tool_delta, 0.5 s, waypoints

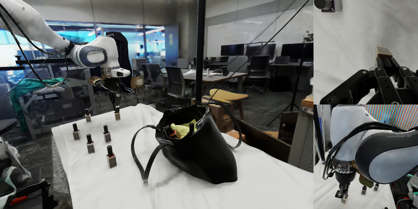R -223 278 773, 1 100 2, -54 -1 84, 17. Camera 389, -1 32 95, 100 5 0

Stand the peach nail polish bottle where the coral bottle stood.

R518475487501502499483
